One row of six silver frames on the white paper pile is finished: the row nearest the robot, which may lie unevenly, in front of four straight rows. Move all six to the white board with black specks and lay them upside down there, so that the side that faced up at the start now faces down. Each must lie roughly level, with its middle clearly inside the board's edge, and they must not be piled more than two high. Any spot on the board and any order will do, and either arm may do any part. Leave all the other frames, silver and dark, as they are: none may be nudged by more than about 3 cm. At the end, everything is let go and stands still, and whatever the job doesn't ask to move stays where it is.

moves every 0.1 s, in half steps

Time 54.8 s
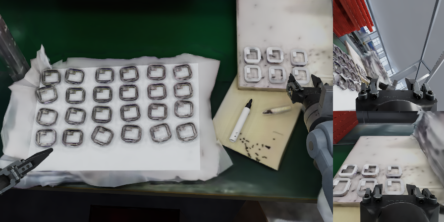C564 R587738391506553584600499493053e591671240 L440699326586485549512414451059e355671210

R501424474
R495398440
R481398409
R474432413e557484417
R473456438502494500500e534492441
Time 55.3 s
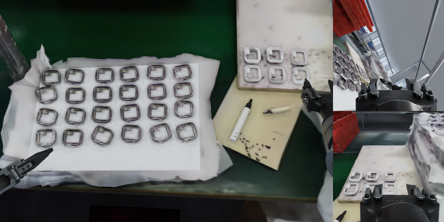C564 R588718374507553585600499493053e606665224 L440699326586485549512414451059e355671210

R482486466
R496494489
hold
hold
hold
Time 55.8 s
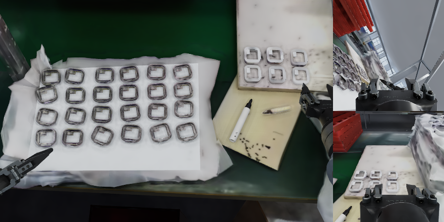C564 R586716371505552585600499494053e607664221 L440699326586485549512414451059e355671210

hold
hold
hold
hold
hold
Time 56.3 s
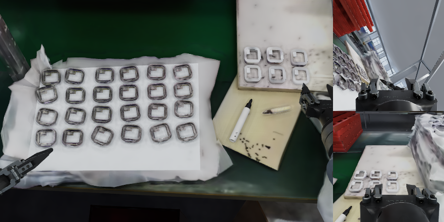C564 R586716371506552585600499494053e607664221 L440699326586485549512414451059e355671210

hold
hold
hold
hold
hold
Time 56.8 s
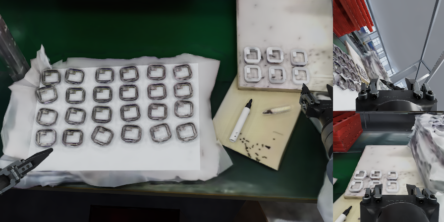C564 R586716371506553585600499494053e607664221 L440699326586485549512414451059e355671210

done
